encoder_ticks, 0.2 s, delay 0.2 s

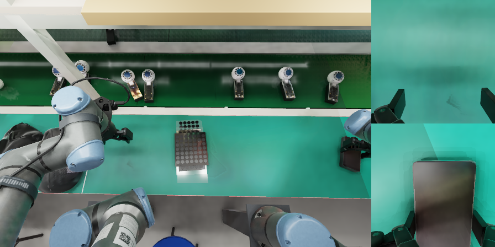R joints -127 -104 -126 -41 90 -16, 283 -683 15, 0 0 -100, -38 -93 0, 67. L joints -68 -66 -144 -60 90 17, 294 279 94, 0 0 -100, 7 -100 0, 88. Camera 79 0 758, 41 2 -91, 2 -100 -1
606,866,617,1587,3076,1871,67,1271,1298,408,1368,3074,2241,88

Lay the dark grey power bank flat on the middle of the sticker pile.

614,913,625,1532,3076,1878,26,1271,1298,408,1368,3074,2241,87
